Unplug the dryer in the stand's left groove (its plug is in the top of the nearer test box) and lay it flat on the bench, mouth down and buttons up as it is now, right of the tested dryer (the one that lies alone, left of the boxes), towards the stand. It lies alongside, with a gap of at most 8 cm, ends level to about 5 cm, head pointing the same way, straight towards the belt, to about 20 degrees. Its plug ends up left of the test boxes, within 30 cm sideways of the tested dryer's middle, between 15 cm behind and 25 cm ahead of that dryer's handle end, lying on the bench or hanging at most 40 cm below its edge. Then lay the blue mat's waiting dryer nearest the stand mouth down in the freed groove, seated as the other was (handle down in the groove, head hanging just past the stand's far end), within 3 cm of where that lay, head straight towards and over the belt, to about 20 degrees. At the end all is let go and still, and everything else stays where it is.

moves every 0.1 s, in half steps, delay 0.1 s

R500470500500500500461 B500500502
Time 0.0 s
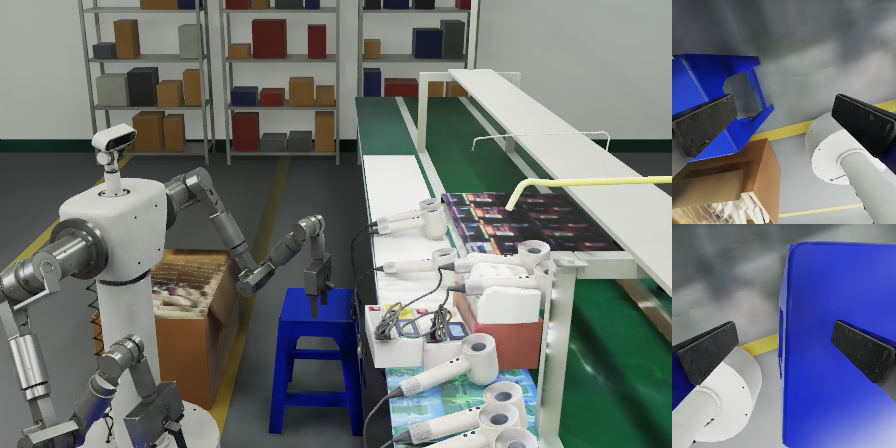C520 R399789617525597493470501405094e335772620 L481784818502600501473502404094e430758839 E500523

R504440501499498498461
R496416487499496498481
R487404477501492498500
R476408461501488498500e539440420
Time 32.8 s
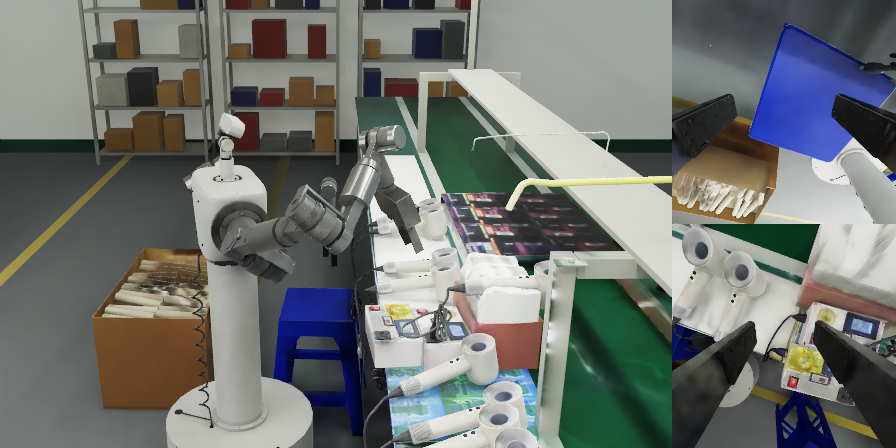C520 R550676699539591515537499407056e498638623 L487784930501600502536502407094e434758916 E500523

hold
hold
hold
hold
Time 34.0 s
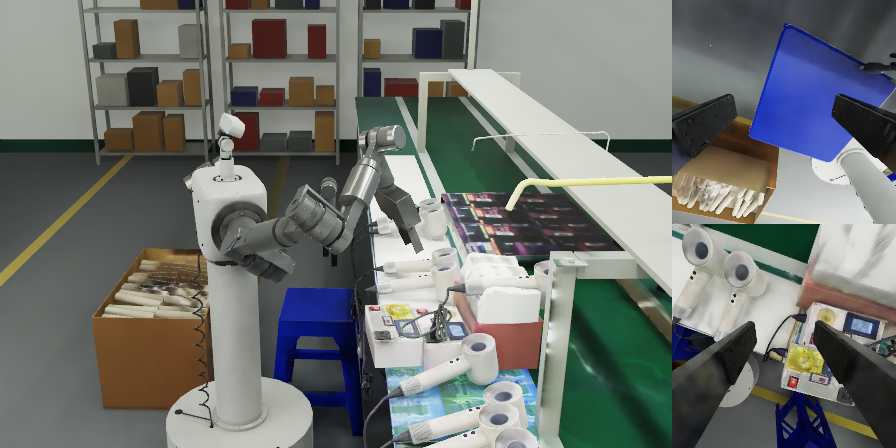C520 R550676699539591515537499407056e498638623 L487784930501600502536502407094e434758916 E500523

hold
hold
hold
hold
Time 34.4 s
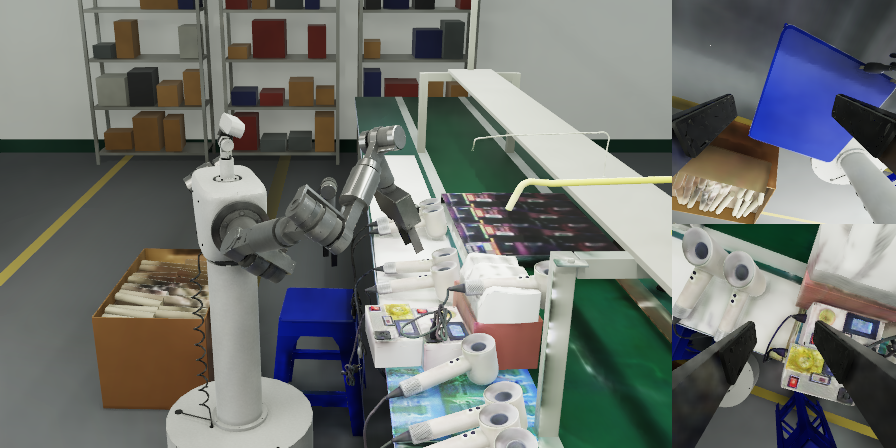C520 R550676699539591515537499407056e498638623 L487784930501600502536502407094e434758916 E500523

hold
hold
hold
hold
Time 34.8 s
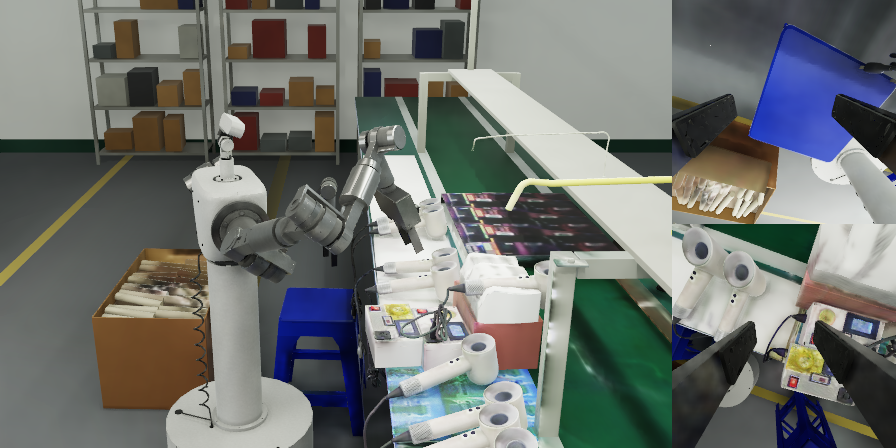C520 R550676699539591515537499407056e498638623 L487784930501600502536502407094e434758916 E500523

hold
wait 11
R503496492e497502497
R511490474499500496500e488512485
R521484448502500490500e475526470
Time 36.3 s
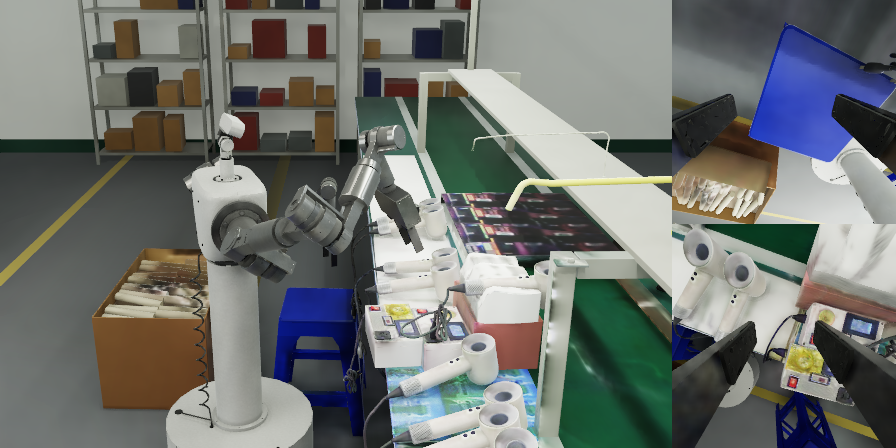C520 R551676698540590515537499407056e497640622 L487784930501600502536502407094e434758916 E500523

R530480419503502486500e463542455
R532480397503502486500e455556447
R531486377504504484500e450568445
R526496360504504484500e444584443
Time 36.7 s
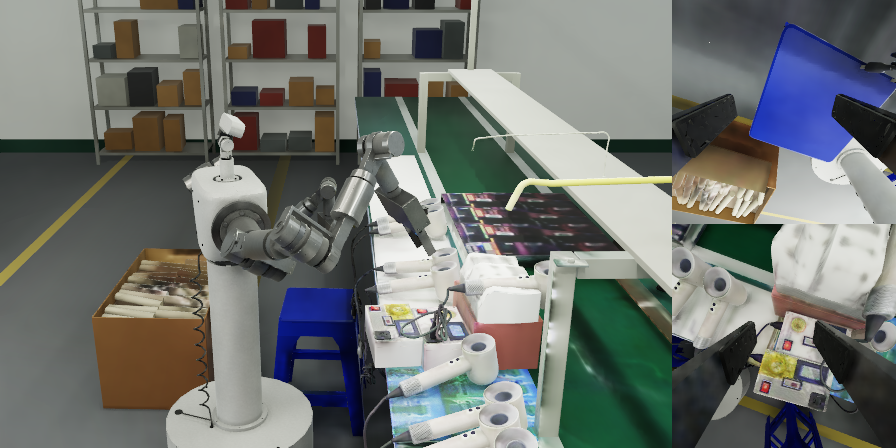C520 R557671680549586516537496407056e490649613 L487784930501600502536502407094e433758916 E500523

R518508349505504487500e445596448
R509526348504504489500e446606456
R502546351503504491500e451614465
R496562362505504493500e456618475
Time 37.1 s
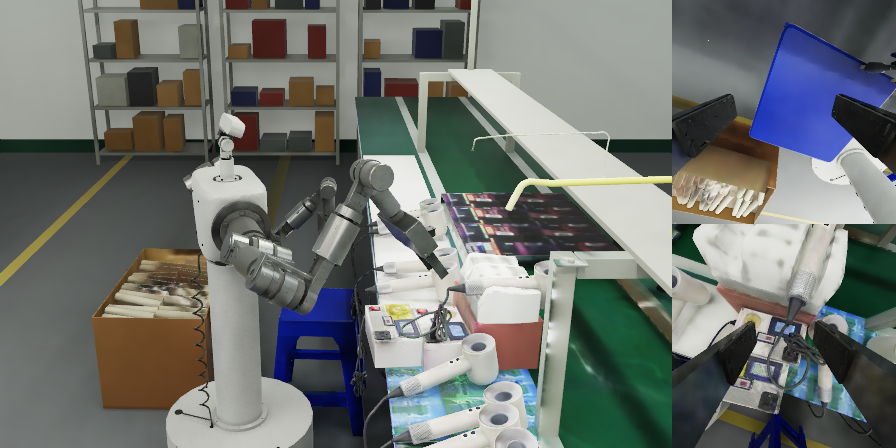C520 R561675647558580517535494407056e478669603 L487784930501600502536502407094e433758916 E500523

R490578377506502496500e461616485
R485590396507500498500e469614497
R487588420507498498500e479606505
R488586440506496500500e485590512
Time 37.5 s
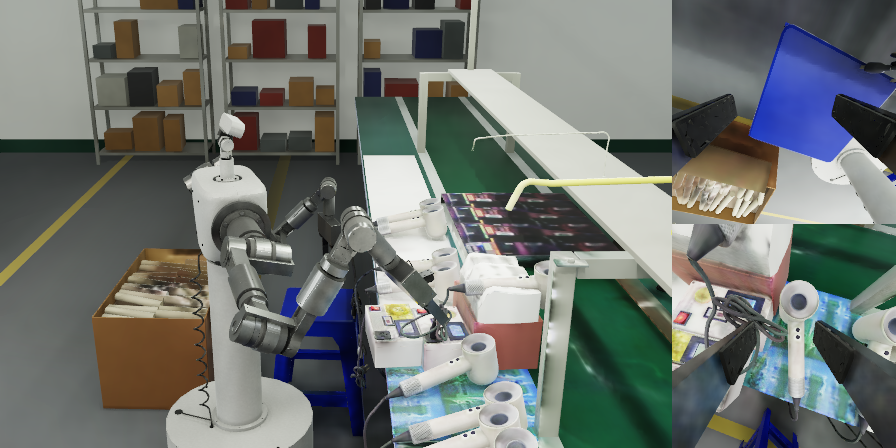C520 R558691622560578519535496406056e470693600 L487784930501600502536502407094e433758916 E500523

R490576458506496502500e489572513
R493558474504496501500e493552512
R494534487e497532508
R498512495e499512504
